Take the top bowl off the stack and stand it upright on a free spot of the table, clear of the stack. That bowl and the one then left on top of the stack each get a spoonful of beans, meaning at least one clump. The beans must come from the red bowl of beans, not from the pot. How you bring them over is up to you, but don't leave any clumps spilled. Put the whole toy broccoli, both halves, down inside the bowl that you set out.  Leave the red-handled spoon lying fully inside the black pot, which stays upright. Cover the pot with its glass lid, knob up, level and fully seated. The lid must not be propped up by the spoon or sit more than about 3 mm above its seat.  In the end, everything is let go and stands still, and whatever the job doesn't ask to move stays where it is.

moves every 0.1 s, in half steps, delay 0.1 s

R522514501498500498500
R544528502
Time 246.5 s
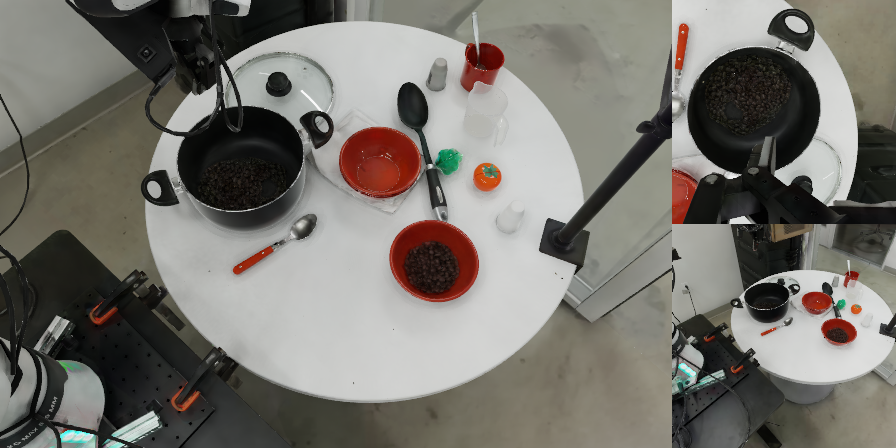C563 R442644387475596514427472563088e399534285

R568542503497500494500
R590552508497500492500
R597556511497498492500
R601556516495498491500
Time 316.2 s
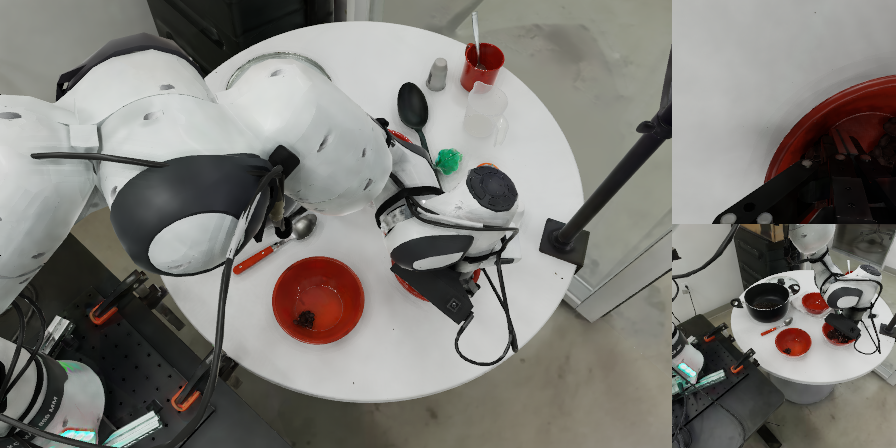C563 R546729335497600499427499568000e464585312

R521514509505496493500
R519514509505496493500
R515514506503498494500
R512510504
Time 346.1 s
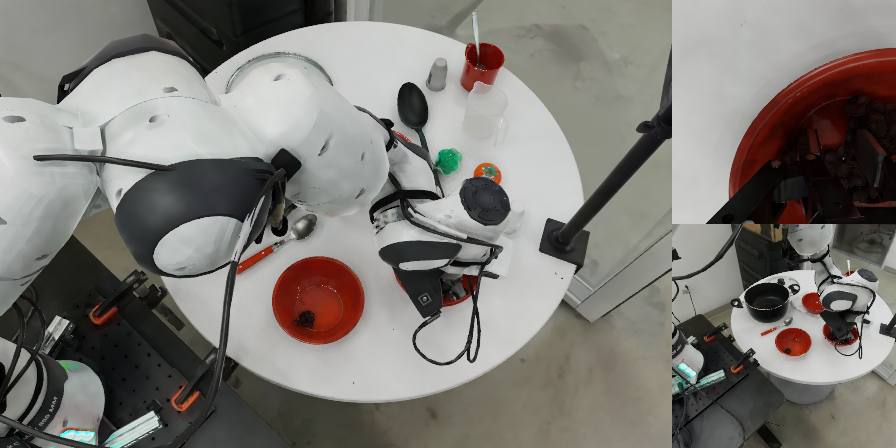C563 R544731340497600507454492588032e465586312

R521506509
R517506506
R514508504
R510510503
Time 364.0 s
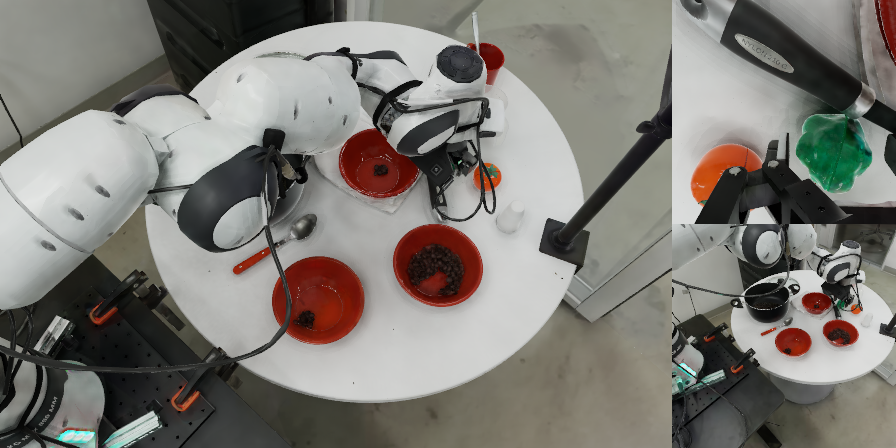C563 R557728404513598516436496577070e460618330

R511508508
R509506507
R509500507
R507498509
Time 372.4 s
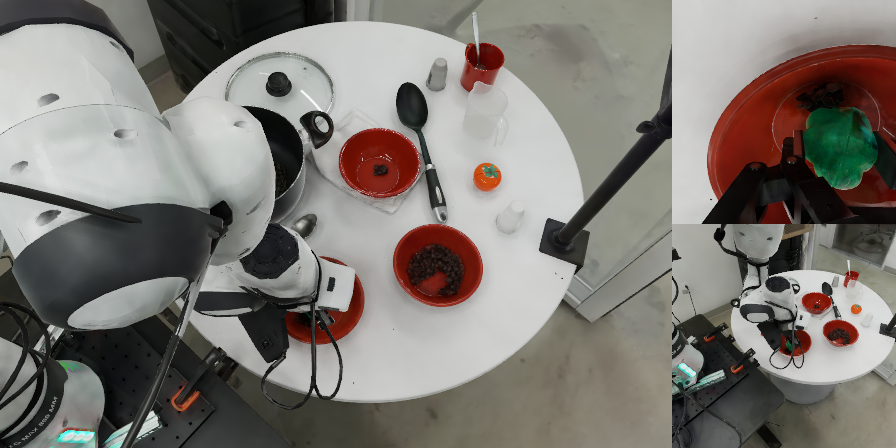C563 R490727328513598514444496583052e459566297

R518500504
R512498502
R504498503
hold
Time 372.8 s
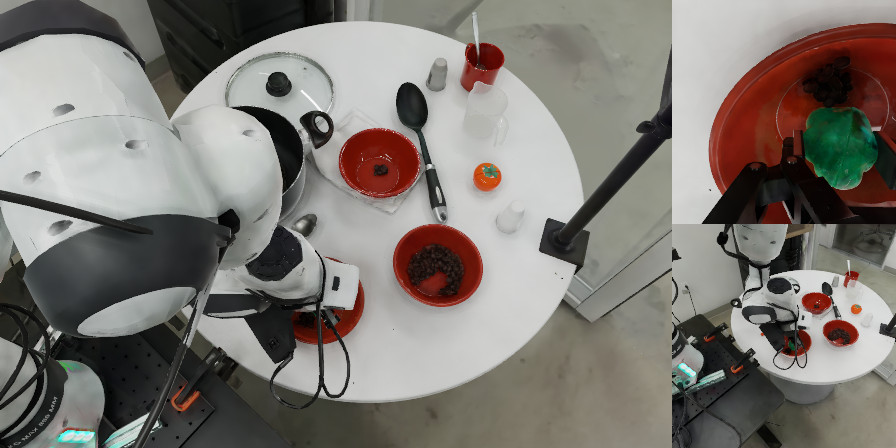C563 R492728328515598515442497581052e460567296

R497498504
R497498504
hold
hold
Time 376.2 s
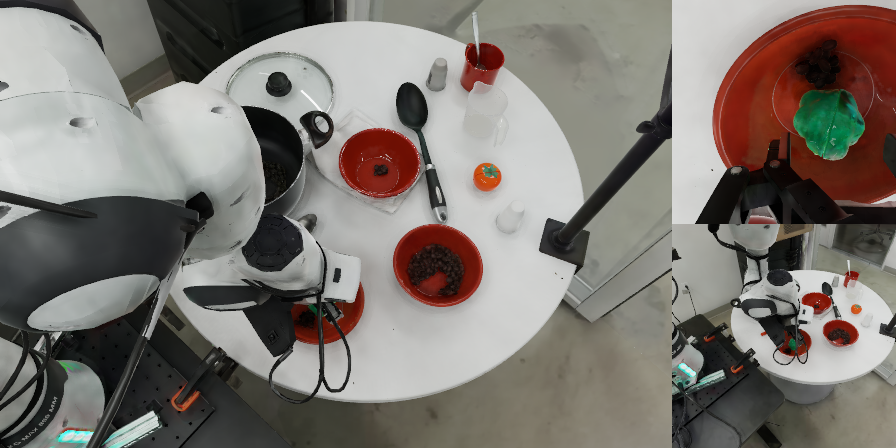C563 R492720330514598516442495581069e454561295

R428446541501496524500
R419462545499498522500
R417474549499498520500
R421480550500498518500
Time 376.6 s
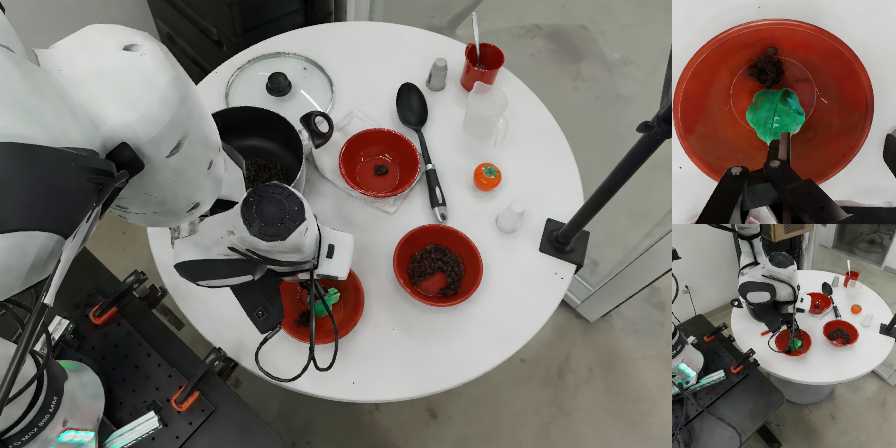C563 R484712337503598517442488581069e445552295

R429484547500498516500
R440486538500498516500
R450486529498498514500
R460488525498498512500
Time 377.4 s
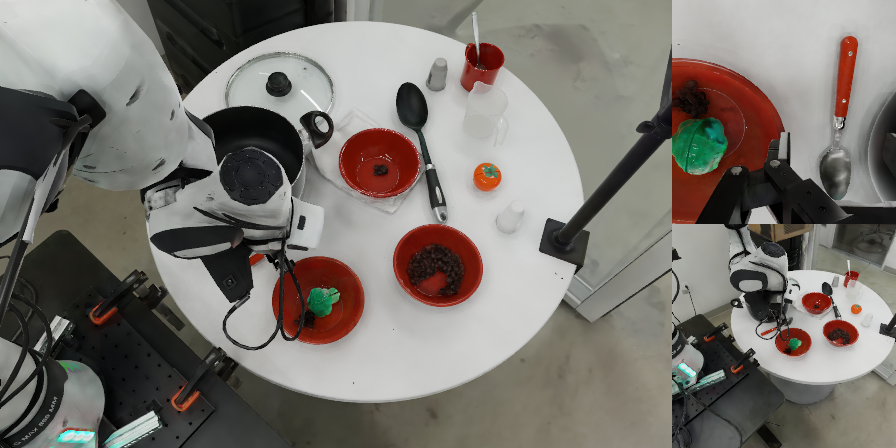C563 R470710346494598517442482580069e439549299

R478492513499498508500
R478490515499498508500
R475490517499498508500
R480490513499498508500
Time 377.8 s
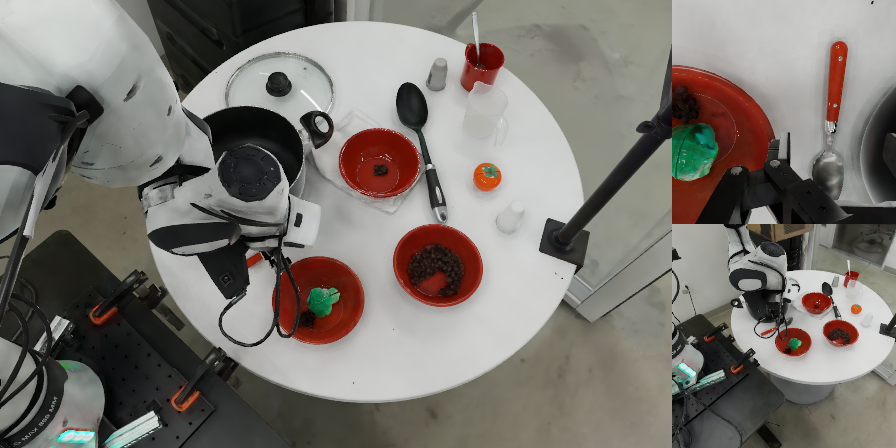C563 R467710348492598518443481580069e439549299

R485492510499498508500
R489492507499500506500
R493492505
R493492505
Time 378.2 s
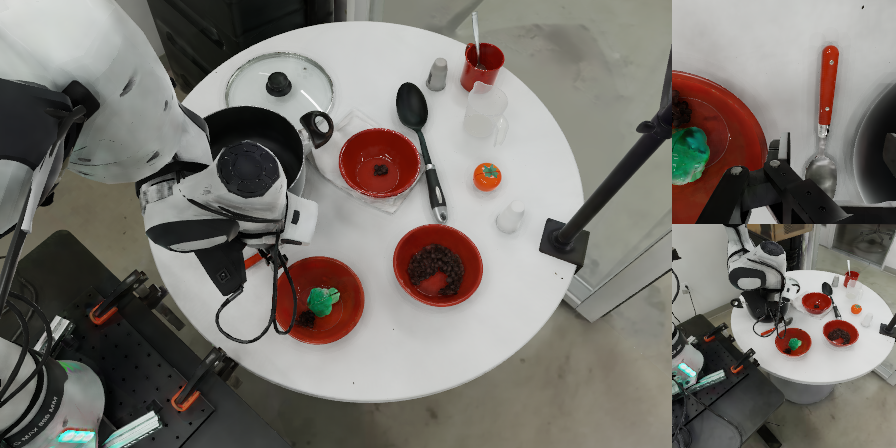C563 R466710349491598518443480580069e438549299

R493492505
R495494505
R499496504
R501498504
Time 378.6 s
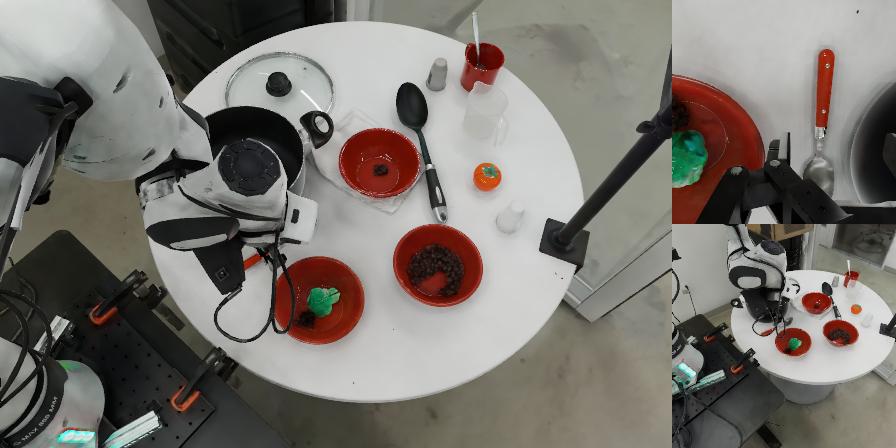C563 R465709349489598517443480580069e437548299

hold
R504502503
R504502503
R504502501
hold
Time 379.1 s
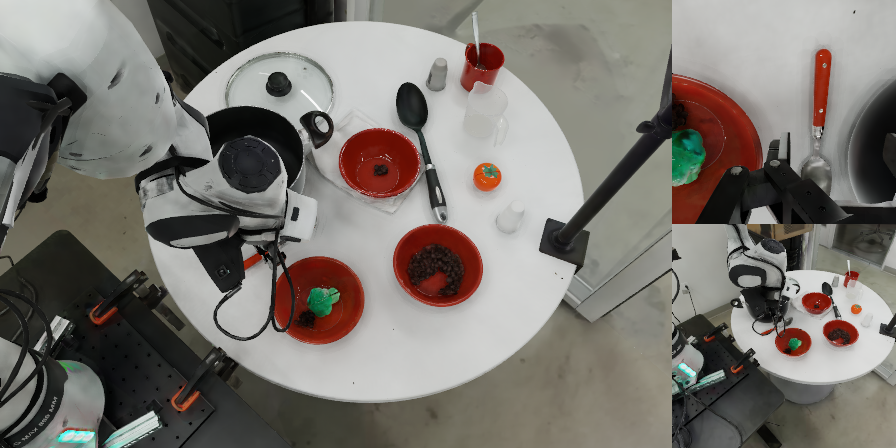C563 R465708349489598517443480580069e437547299

hold
hold
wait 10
R491524507500498500466
R480544511500498500466
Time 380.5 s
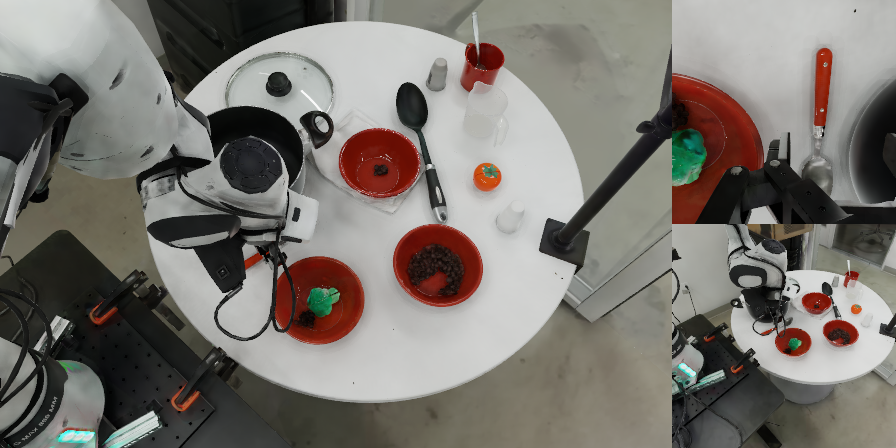C563 R465709349489598517443480580067e437548300

R474570517500498500468
R475582519500500498479
R482576516501502496490
R492572513
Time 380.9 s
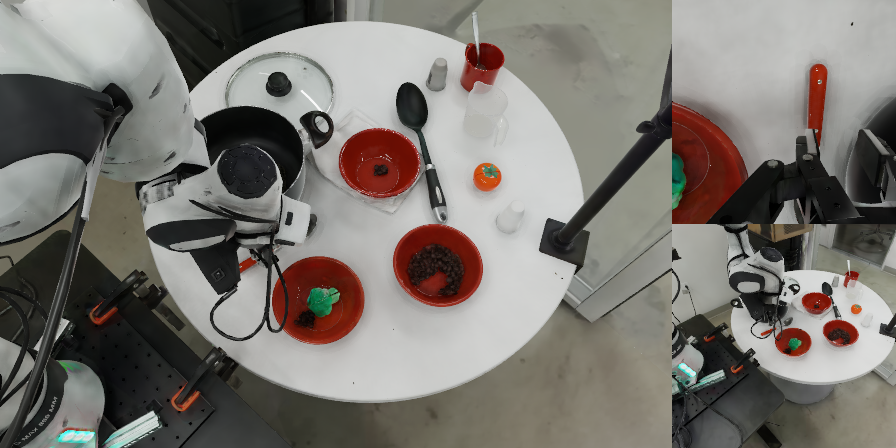C563 R460716351487598516443479579034e443553303

R501562510
R507552509
R509540507
R509532507503498494500
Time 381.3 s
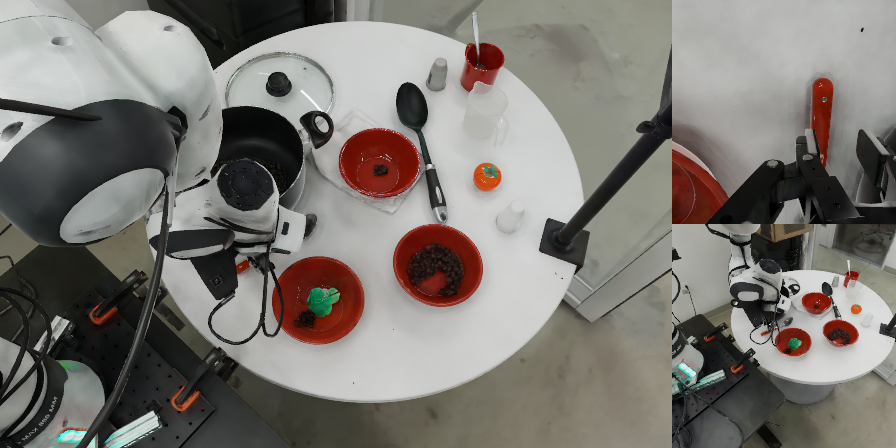C563 R459725351486598516444479580035e450561307

R509526505503498494500
R509524505503498494500
R510516503503498494500
R510516503503496492500
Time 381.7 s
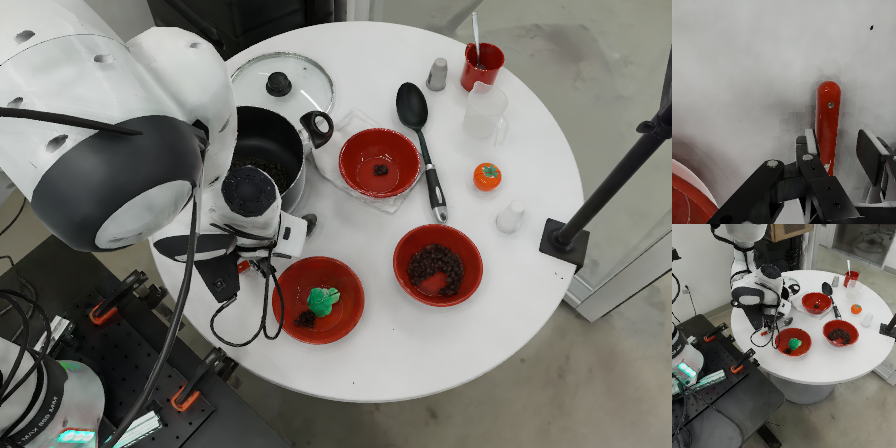C563 R459729352486598516445479581035e453565308

R510516503503496492500
R508518503503496492500
R508516503501496494500
R508510503501498494500
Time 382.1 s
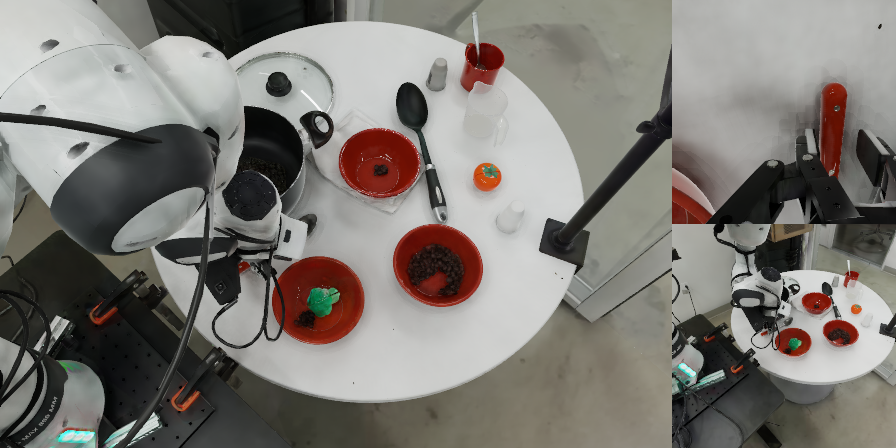C563 R459732352486598516445479580035e455567309

R510504503503498494500
R507500505503498494500
R508500503503498494500
R508500503503498494500
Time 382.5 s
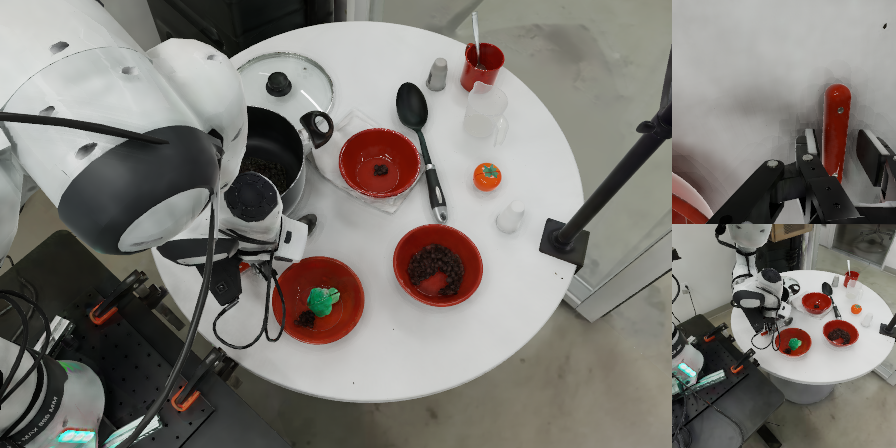C563 R459733352486598516445479580035e455568309

R506500503503498494500
hold
hold
hold
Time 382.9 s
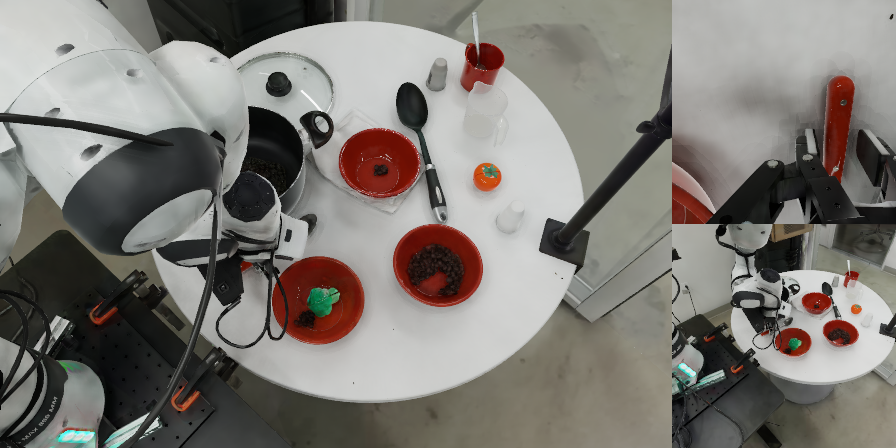C563 R460733353489598517443480579035e456569309

R496500497
R496500497
R496500497500500500466
R496500497500500502466
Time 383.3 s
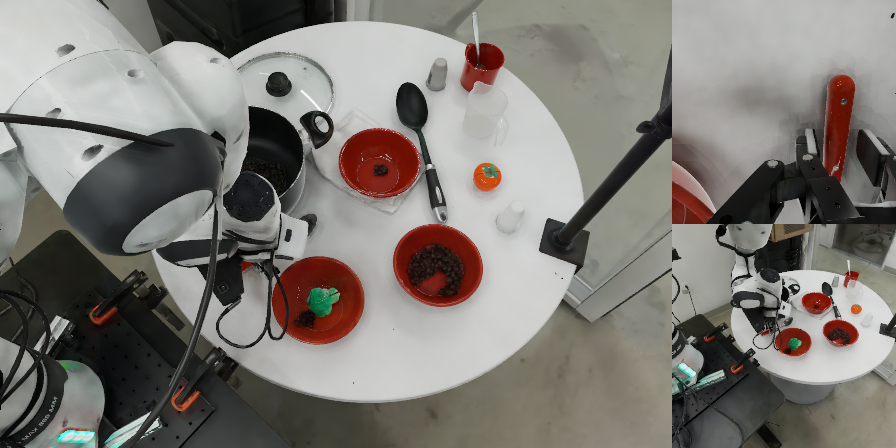C563 R460733353489598517443480579034e456569309

R494500497500502502468
R496498499500500502479
R496498499500500502485
R496498499500500500486
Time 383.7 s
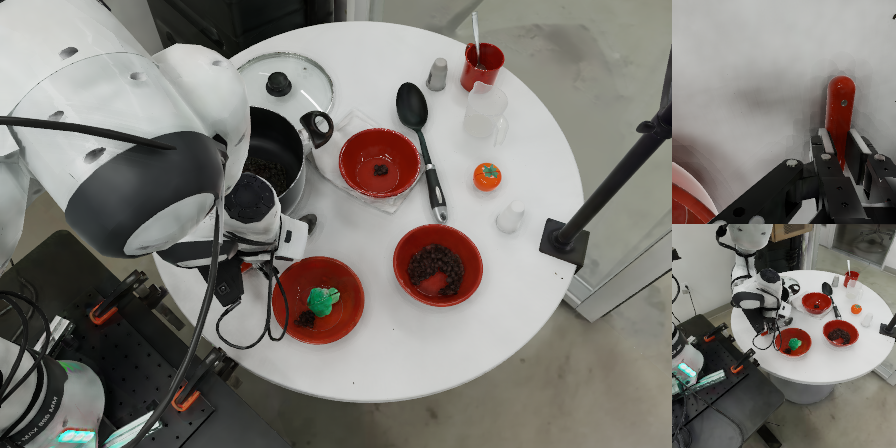C563 R460733352489598517443480579015e456569309

R496498499500500500486
R496498499
R496498499
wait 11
R502474500
R502448500
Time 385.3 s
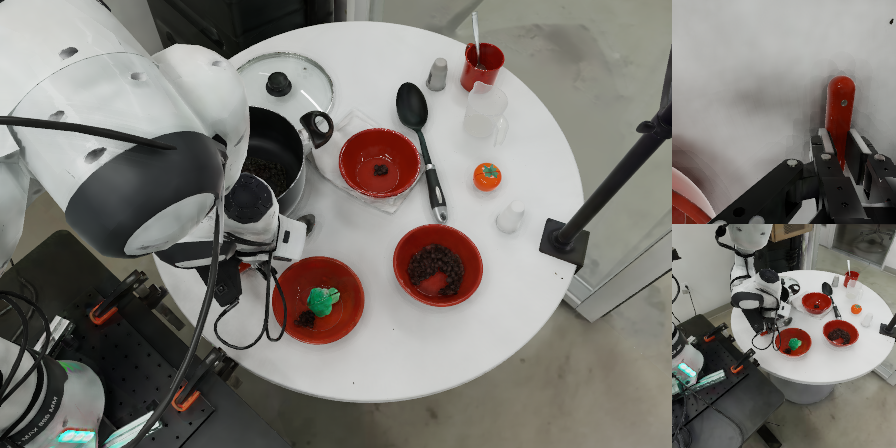C563 R459733352489598517443480579015e456569309

R502406500500496500490
R498370498498490502490
R495344493497486504490
R493326489497484504490
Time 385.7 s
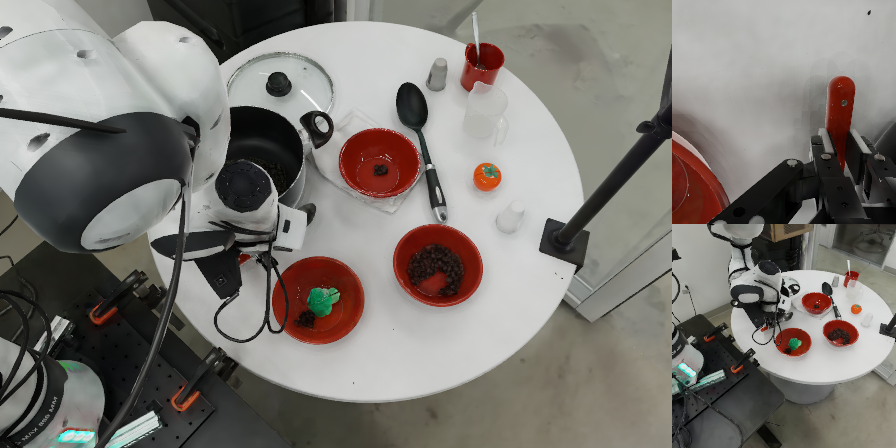C563 R461723354489598518441479578015e449560306

R492322485496482501490
R491322481496482501490
R486326488496482501490
R482328500496480499490
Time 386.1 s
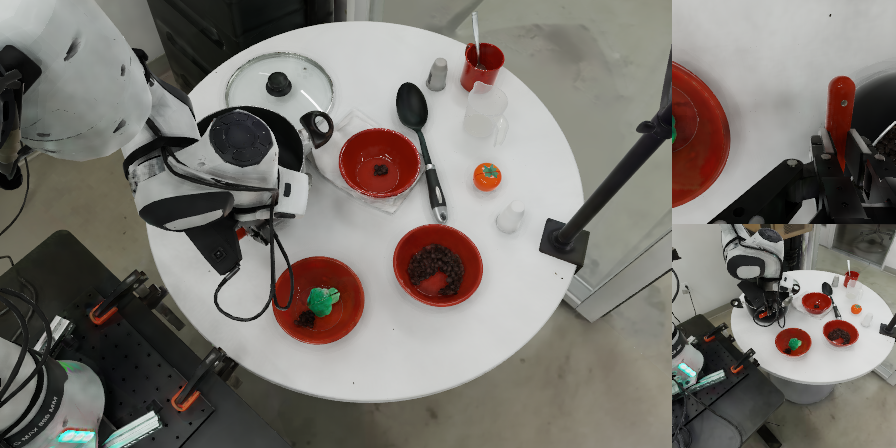C563 R461703354487598517435479573015e431544299

R472342530498476500490
R462354559500472500490
R456398585502474502490
R454434601504476503490
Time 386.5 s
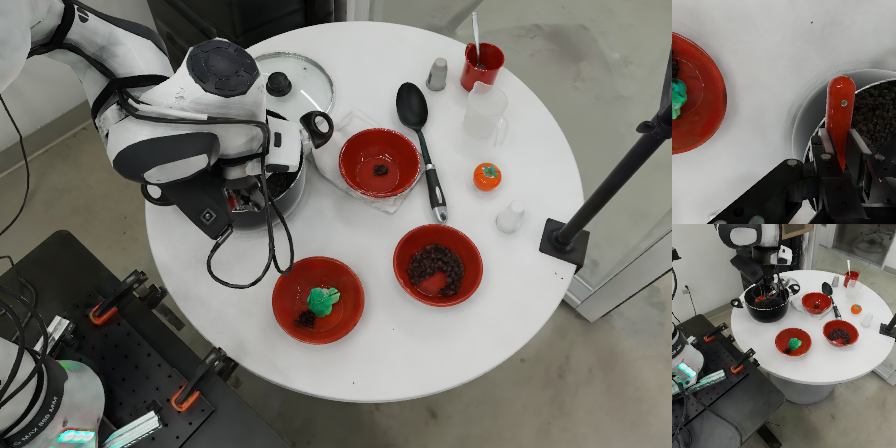C563 R459680357487598513427482566015e405536293

R453466607503480506490
R458502603501480508490
R462528600501482508490
R466546600503482510490
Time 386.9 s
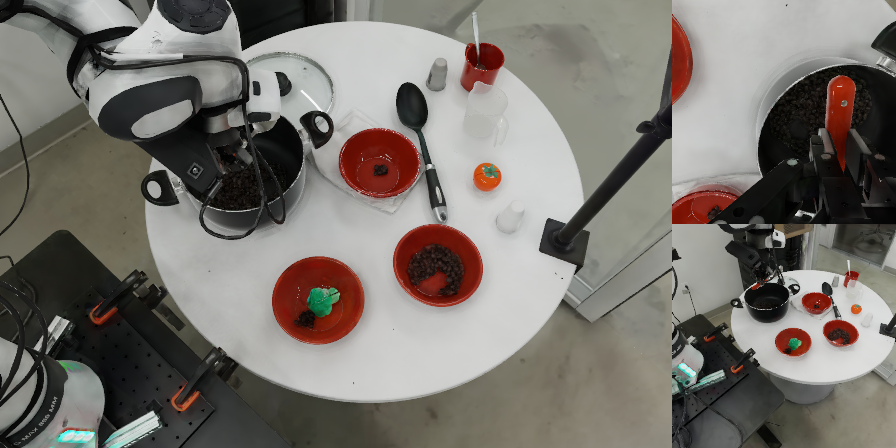C563 R453675369488599511420484558015e403536294

R475568592505484509490
R481582580505484509490
R484594571505486509490
R490570555503490508490
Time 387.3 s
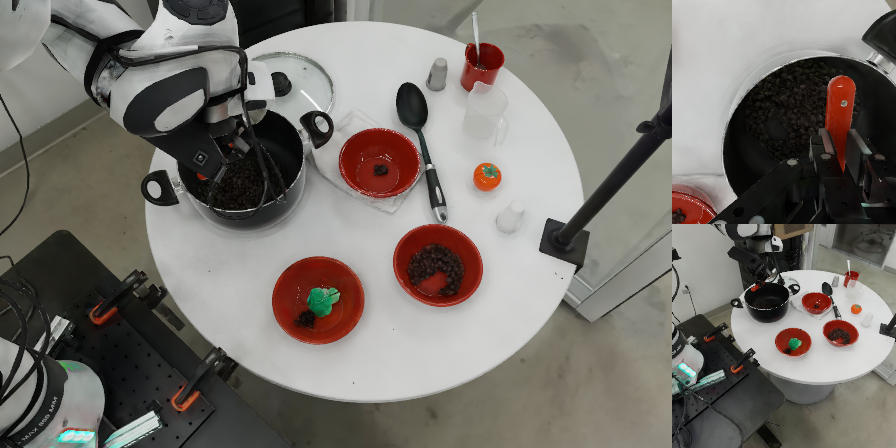C563 R449684378486599510415483551015e415539299

R496574546503492506490
R501580538503490505490
R501590534501490504490
R500572530501492504490
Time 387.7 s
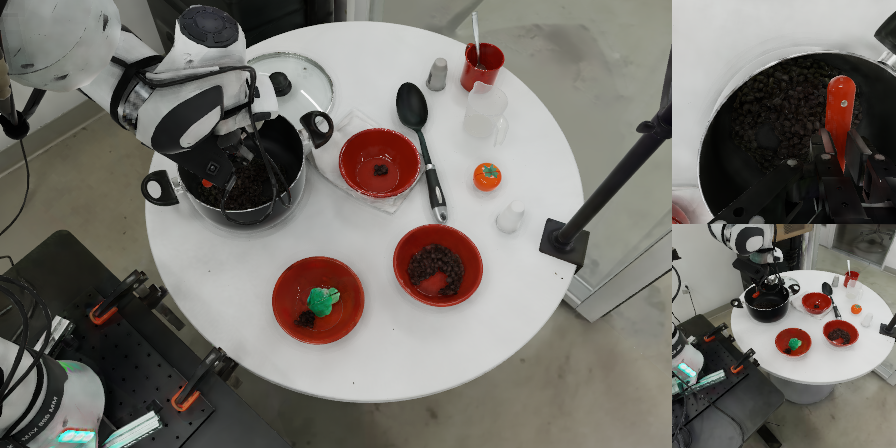C563 R448695381484598509413481546015e428545305

R502578531501492504490
R504582529502492502490
R507594525502490500490
R505576523500492502490
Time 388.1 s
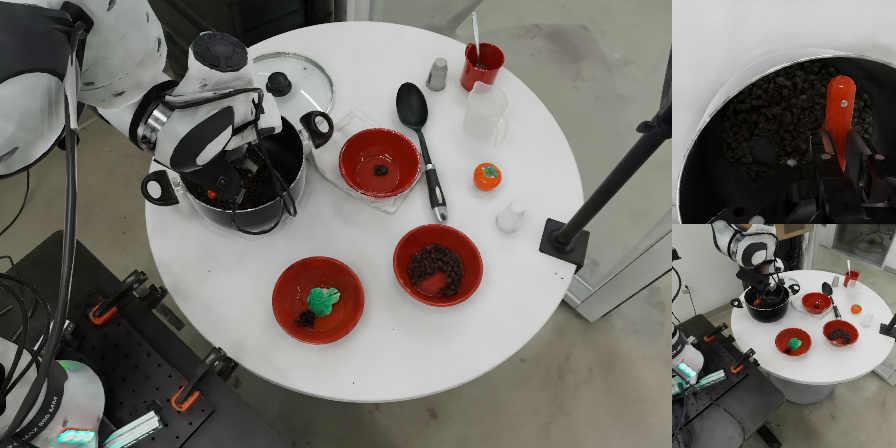C563 R448706381482598509411480542015e436551310

R505576523500492502490
R507572523500492500490
R509570521500490498490
R507560519500492500490
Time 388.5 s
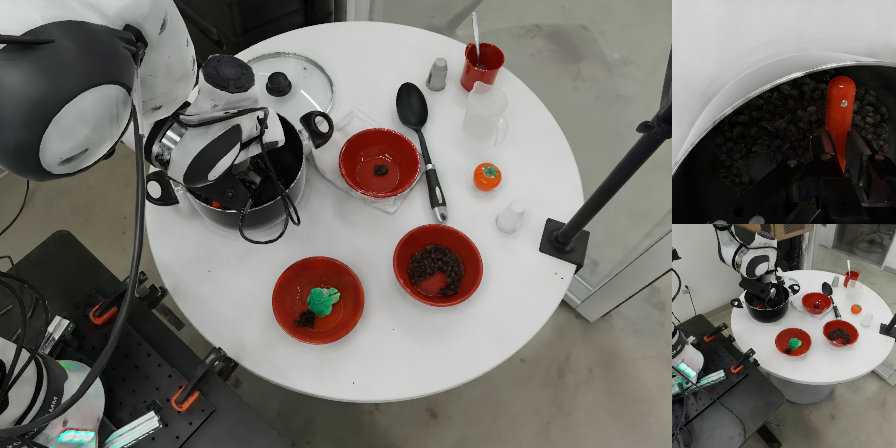C563 R447716382481598508410479539015e441558316

R509554519500492500490
R512546518500494498490
R512542518500494498490
R510536515500494498490
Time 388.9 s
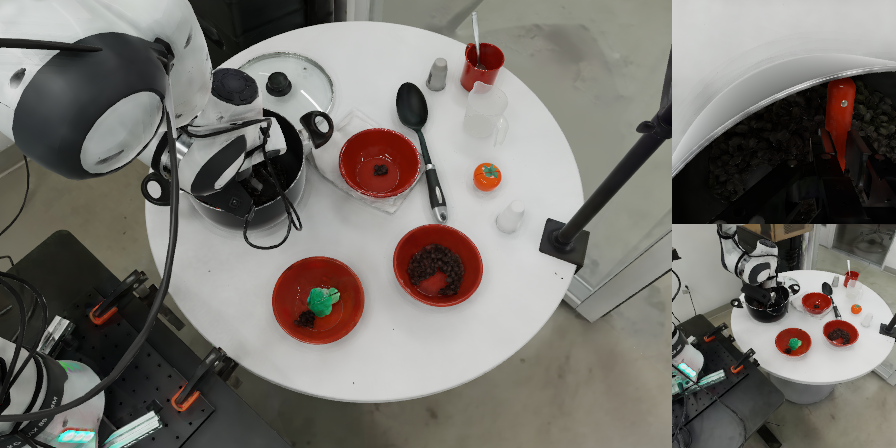C563 R447722382481598508410479538015e444563319

R510532515500494498490
R510530514500494498490
R512530514500494498490
R511532512500494498490
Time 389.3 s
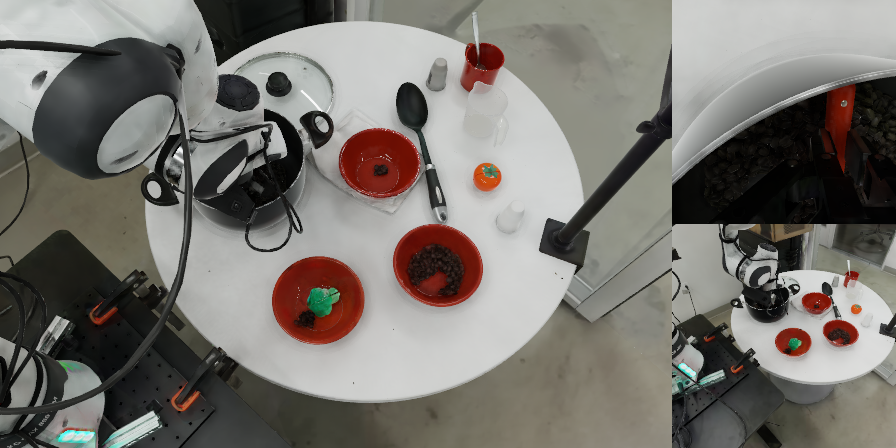C563 R447726383480598508410479538015e446566321

R511528512500494498490
R511522512500494498490
R511518512500494498490
R513514512501494496490
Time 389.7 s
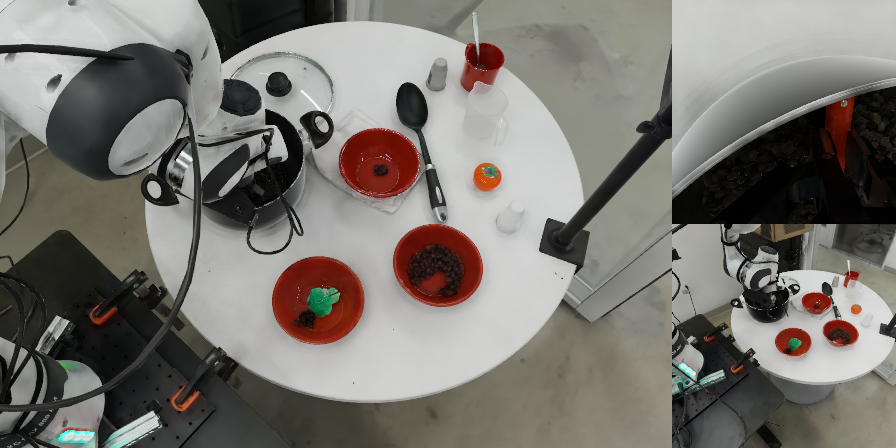C563 R447728383480598508410478537015e447568322

R513512512
R511512512
R507510509
R503508506
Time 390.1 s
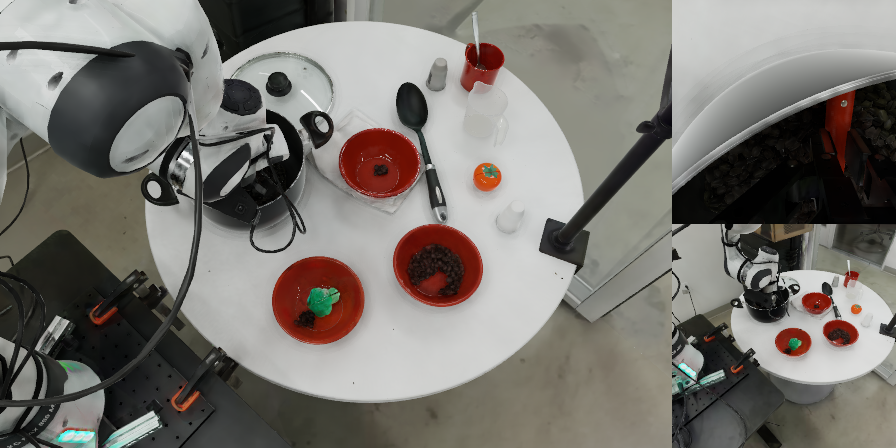C563 R448728383481598508409479536015e446569323

R501504504
R502502500
hold
hold
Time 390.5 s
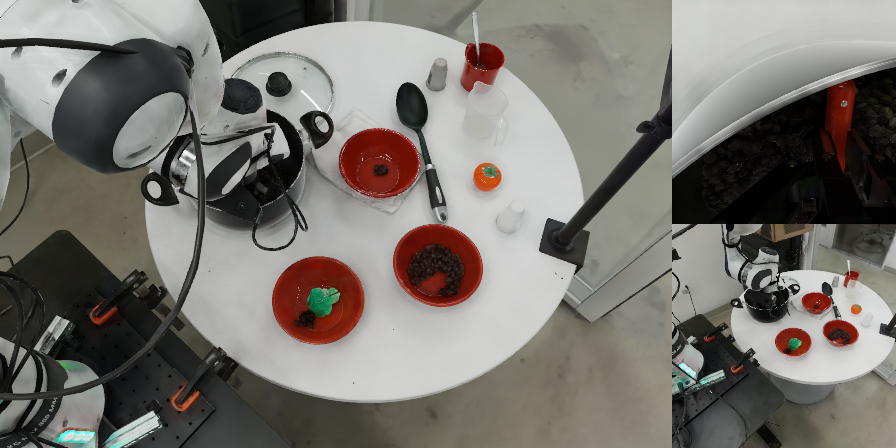C563 R448730384482598508408480535015e446570324

hold
hold
hold
R498498500500502502540
R498498500500502502540
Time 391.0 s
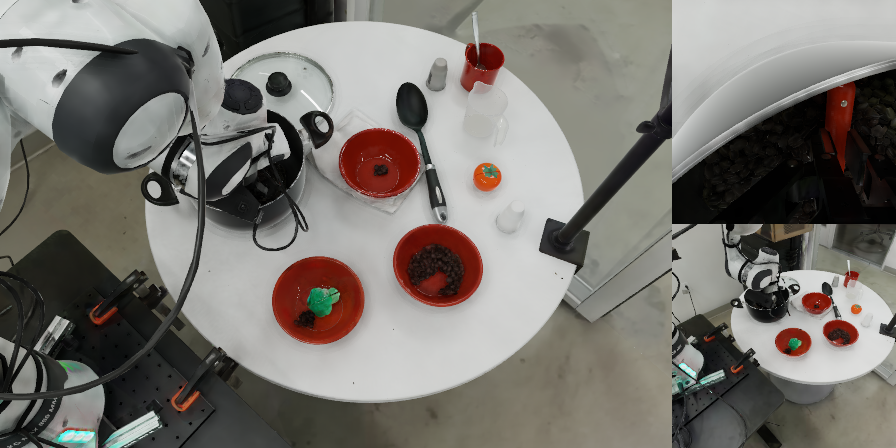C563 R449730384482598508408480535015e446570324

R498498500500502502540
R498498500500500502540
R498498500500500502535
R498498500500500502525
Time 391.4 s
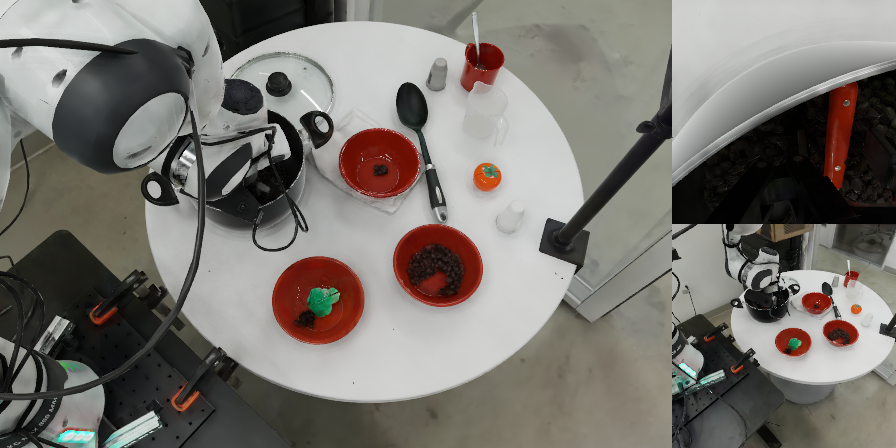C563 R449730384482598508409480535050e446570324

R498498500500500500515
R498498500500500500506
hold
hold
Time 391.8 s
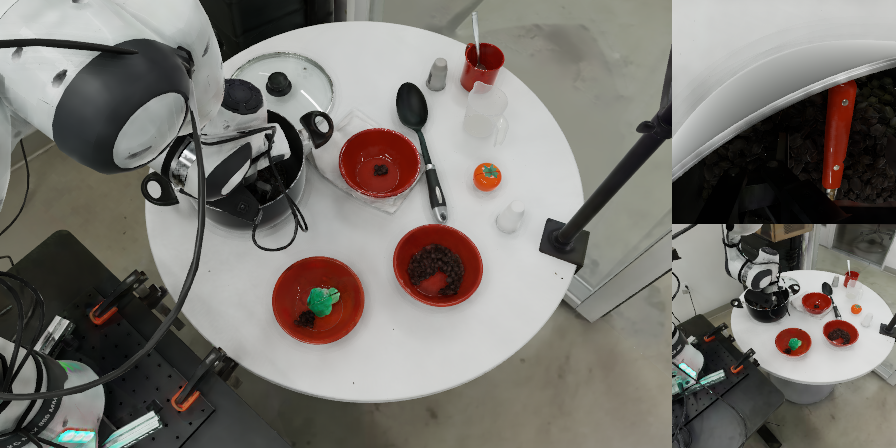C563 R448730385481598508409480535071e446569324

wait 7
R500472498
R500448498
R503410508498500498500
R506380515495500495500
R512388534493500493500
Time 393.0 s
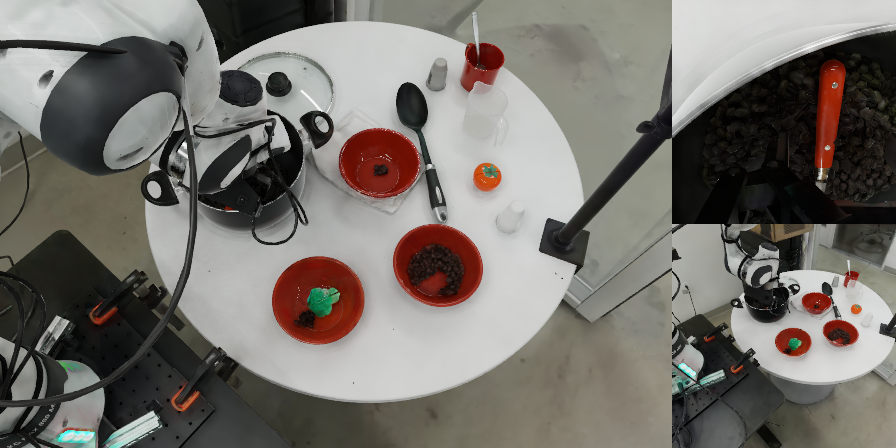C563 R449724387482598510409479535071e445566322

R513406550491500491500
R513430564491502491500
R509460554493502495500
R516476563493502495500
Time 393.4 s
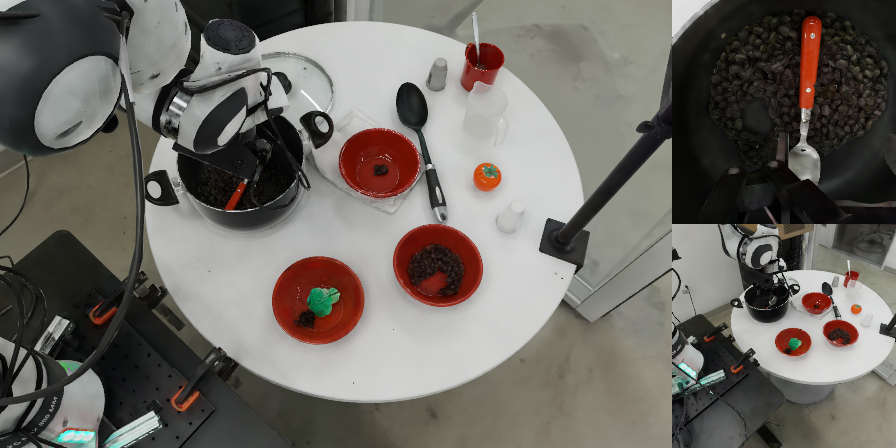C563 R451710395485599508408483534071e438558319

R523482568493502495500
R529484581493502495500
R523492568493502495500
R524498574493502495500
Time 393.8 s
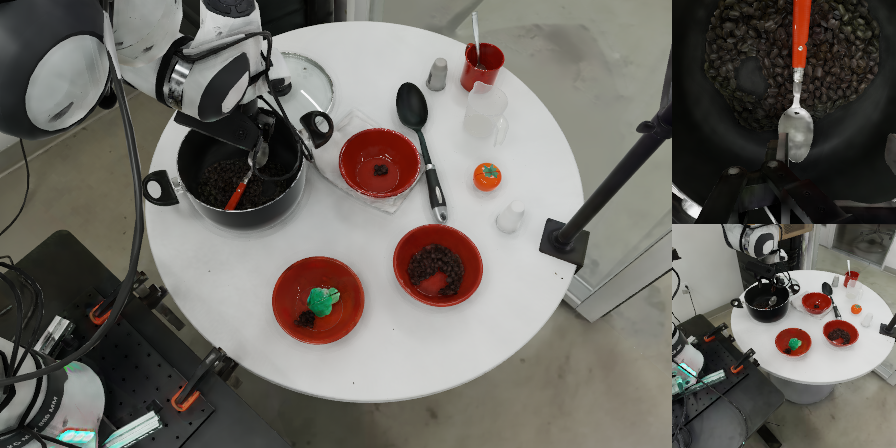C563 R453705404487599507407486534071e435558322

R527502580493502495500
R532500591493502493500
R528504573493502493500
R528506576491502493500
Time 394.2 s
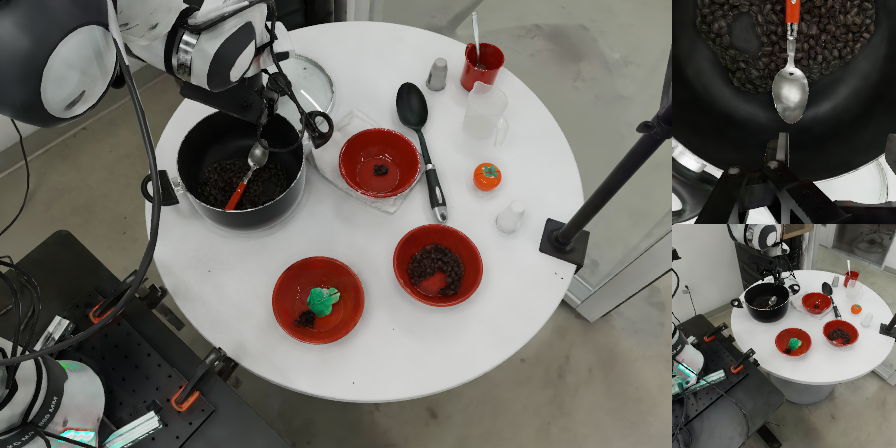C563 R456702415489599507407487535071e434561326

R532504579491502493500
R536502592491502491500
R530504575493500491500
R532508579491500491500
